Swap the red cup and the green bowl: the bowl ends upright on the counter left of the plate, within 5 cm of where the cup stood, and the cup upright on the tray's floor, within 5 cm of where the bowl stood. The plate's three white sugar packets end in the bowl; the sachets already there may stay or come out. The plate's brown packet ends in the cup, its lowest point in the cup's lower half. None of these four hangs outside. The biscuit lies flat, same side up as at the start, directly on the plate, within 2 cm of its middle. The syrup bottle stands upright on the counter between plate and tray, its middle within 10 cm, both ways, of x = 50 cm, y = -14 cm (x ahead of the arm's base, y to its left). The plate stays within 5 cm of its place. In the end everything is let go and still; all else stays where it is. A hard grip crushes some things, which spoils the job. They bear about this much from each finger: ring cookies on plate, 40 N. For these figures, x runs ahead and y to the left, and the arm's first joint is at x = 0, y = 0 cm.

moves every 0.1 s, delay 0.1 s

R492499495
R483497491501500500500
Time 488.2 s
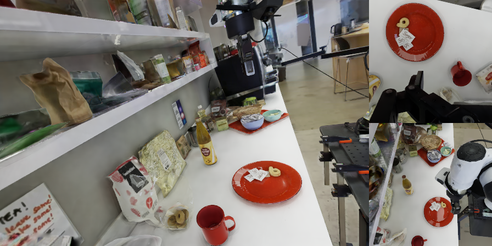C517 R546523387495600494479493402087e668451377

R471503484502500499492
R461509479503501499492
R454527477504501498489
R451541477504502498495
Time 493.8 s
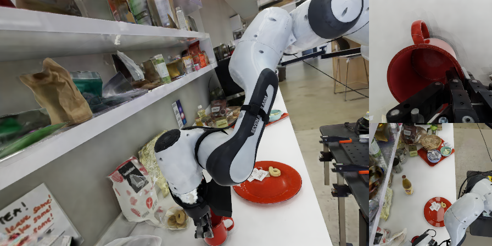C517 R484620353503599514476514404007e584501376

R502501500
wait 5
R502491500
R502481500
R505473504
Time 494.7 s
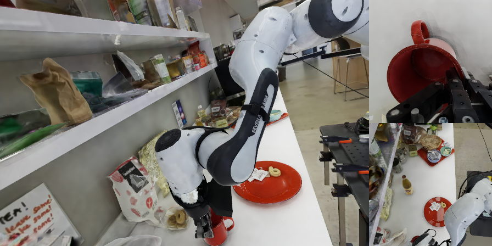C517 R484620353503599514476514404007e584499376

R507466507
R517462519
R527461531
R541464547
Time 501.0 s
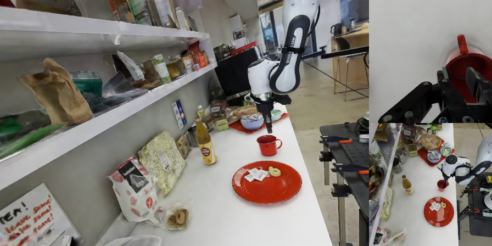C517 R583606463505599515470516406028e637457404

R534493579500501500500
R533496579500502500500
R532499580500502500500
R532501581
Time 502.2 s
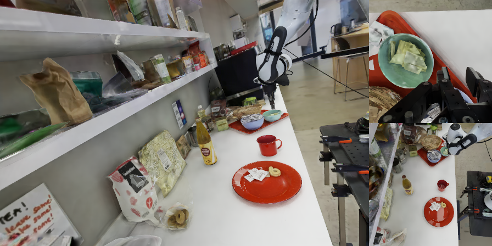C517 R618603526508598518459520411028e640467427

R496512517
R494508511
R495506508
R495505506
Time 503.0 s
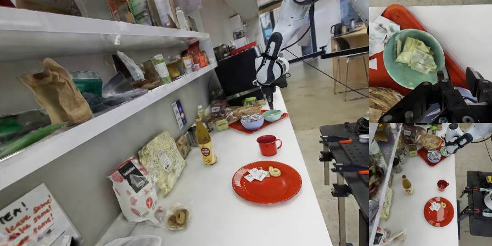C517 R617606530508598517461519410028e638470432

hold
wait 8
R500500506
R501502513
R501512515
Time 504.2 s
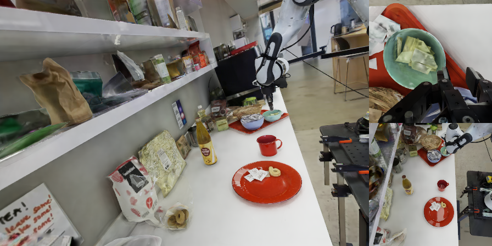C517 R617606530507598517461519410028e638471432

R501522514
R501534511
R500541510
R499542511
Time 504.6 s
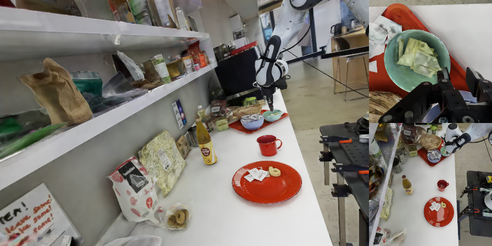C517 R618612532508598515460517410028e637475436

R499540513
R499533514
R499527513
R498517512
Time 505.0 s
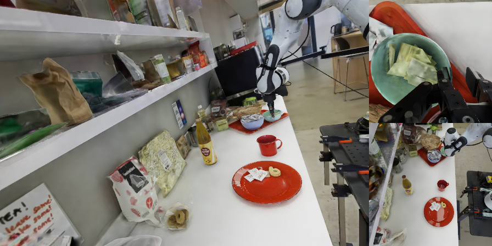C517 R618621533508599515460517410028e635480441

R498511510
R497506509503499501472
R498504507503499501472
R498503506502499501476
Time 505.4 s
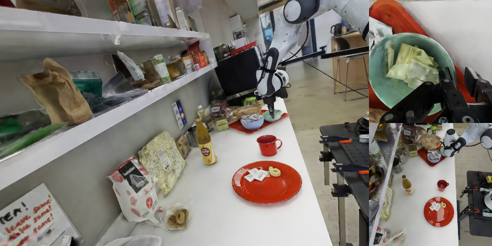C517 R618623534508598515460517410014e635482442

R498503506502499500486
R499504503501499500494
R500505502501500500495
R500504501501500500495
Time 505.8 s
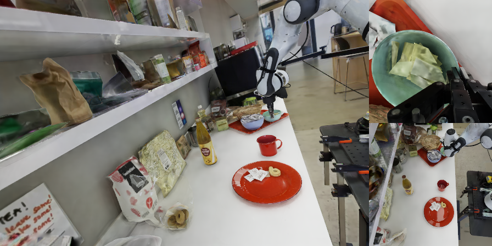C517 R618623535508598517461518410005e635482443

R500504501501500500495
R500504501
R500504501
R500504500
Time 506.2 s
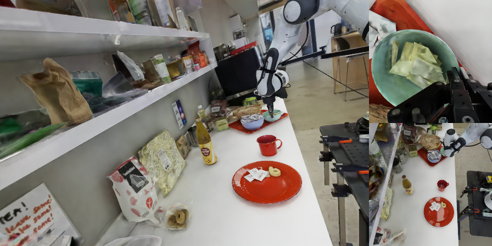C517 R618623536508598517461519410004e635482443

R501504500
R501504500
R501504499
R501504499
R501504499
R501504499
R501493499
R501483499
R501464499
R501445499
R501426497
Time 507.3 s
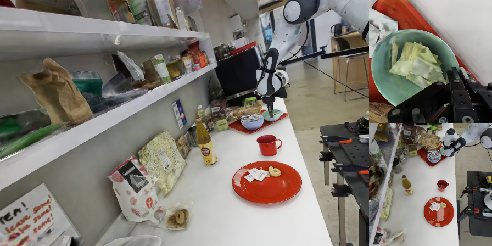C517 R617621537507598518461520410004e635481442

R503414494
R503419489
R503429485
R501451478
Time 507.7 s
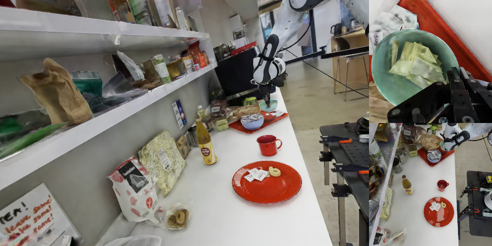C517 R616603539506598519460520411004e638473435

R498468473498499498495
R492481463498499497495
R486487455498500497495
R476488442499501497495
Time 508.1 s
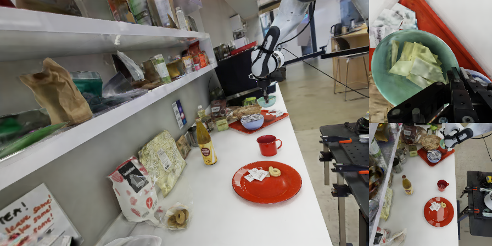C517 R612596534506598518462519409004e639468429

R468487432
R462485422
R459484417
R459484415
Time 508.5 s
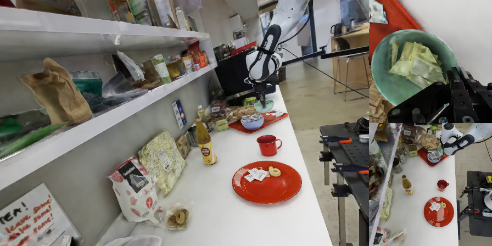C517 R598597516508598516463518409004e637464422

R459485415
R459485416
R459486418502502501495
R460486419502502501496
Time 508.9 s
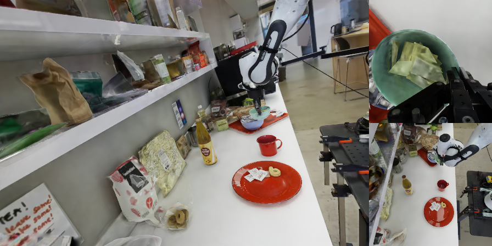C517 R582597492508598516463518409004e635460412

R460487421502503500495
R460487422502503500495
R461488422502503500495
R462488423502502499495
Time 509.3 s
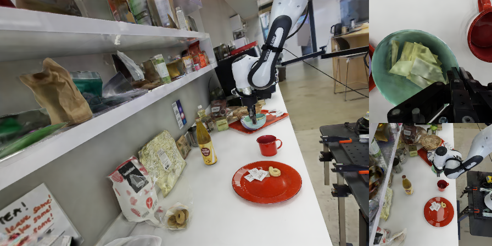C517 R565598469506599516462517409004e633458405

R463487424502502498495
R464487426502503498496
R463487428503503497495
R461488430503503497495
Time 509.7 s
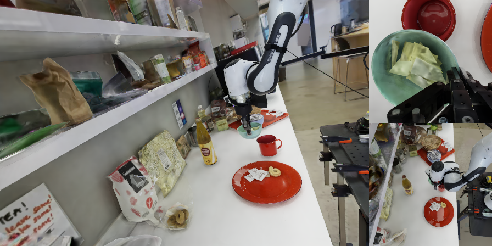C517 R552598448505599515463516409004e630458401

R459489432503503497495
R456495434503503497495
R455501435503503497495
R454507436503503497495
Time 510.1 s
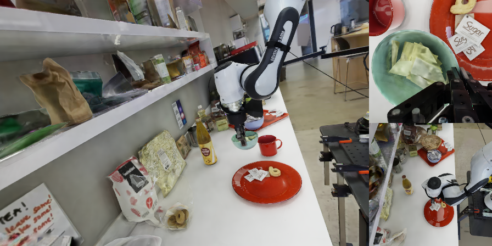C517 R538597425505599515463516409004e624460396

R453510437503503497496
R452512438504503497495
R451512438504503497495
R449512438504503498495
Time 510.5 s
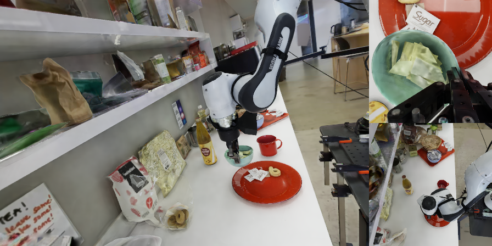C517 R523602403505599514463515408004e614465393

R448512438504503498495
R448512438505503498495
R447512438505503498495
R446513438505503498495
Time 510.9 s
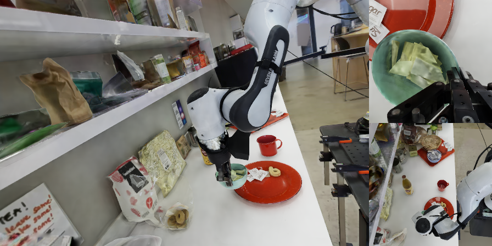C517 R508607381506599513462514408004e602475387

R446513438505503498495
R450513445505503498495
R454514451505503498495
R462516464505503499495
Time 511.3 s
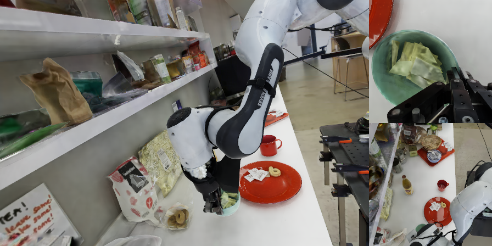C517 R494613361506599513463515408004e591488380

R469517474505503499495
R479518488505503499495
R486517497506503499495
R491512504506502499495
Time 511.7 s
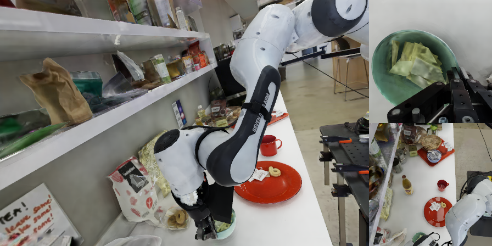C517 R486622350507599512462514408004e584501375

R495507506506502499495
R497502507506502500495
R498502507505502500495
R499502507505502500495
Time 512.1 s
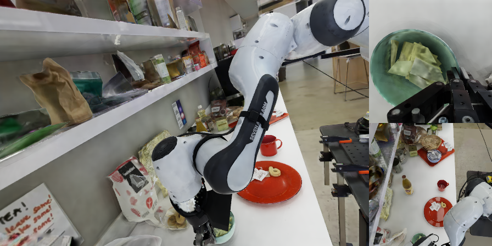C517 R485623350508599513462515409005e583504374

R499502507505501500495
R499502507505501500495
R499502507505501500495
R500502506505501500495
R500502506505501500495
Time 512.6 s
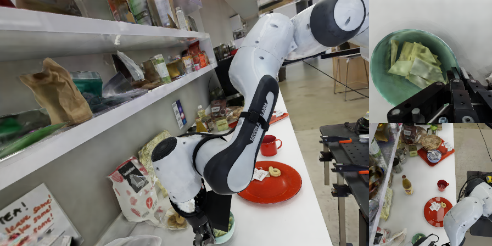C517 R484624350508599514462516409005e583505374

R500502506504501500495
R500501507504501500495
R500501507504501500495
R500501506504501500495
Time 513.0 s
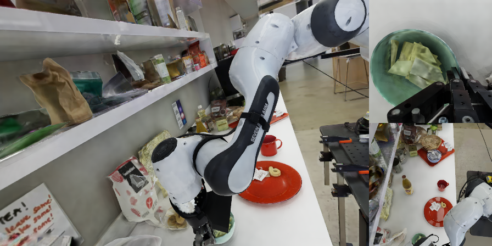C517 R484624350507599515462516409005e583505373

R501501506503501499495
R502501504
R502501504
R502501504
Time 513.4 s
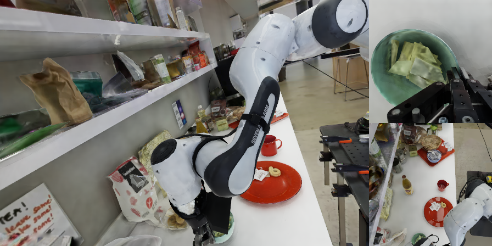C517 R484624351507598516461518410005e582505373

R502501504
R502501504
R502501504
R502501504
R502501504
R502501504
R502501503
R502501503501500500523
R502500503501500500523
R502500503501500500521
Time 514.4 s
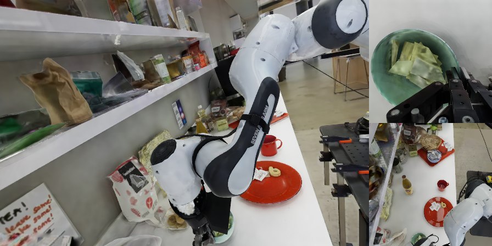C517 R484625352508598517461519410011e582506373

R500495499501500500512
R498481495
R497472493
R499465494500499500500
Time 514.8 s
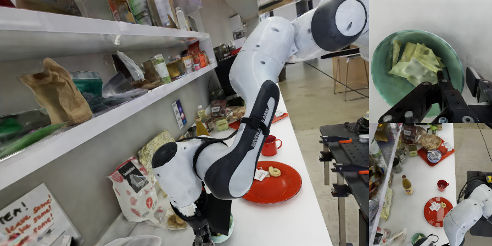C517 R483624352507598518461519410028e582506372

R502462496500497499500
R511467504499493499500
R520474512498488498500
R535482527497484497505
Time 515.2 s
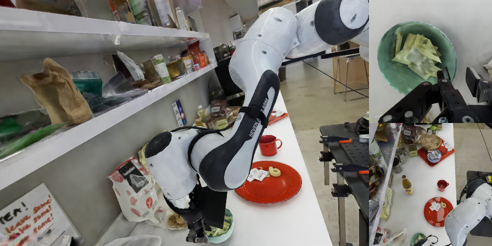C517 R482617352506598519464519409028e584501373

R546487539496482498505
R558489550495478498507
R569489557494474498500
R577488559494471499507
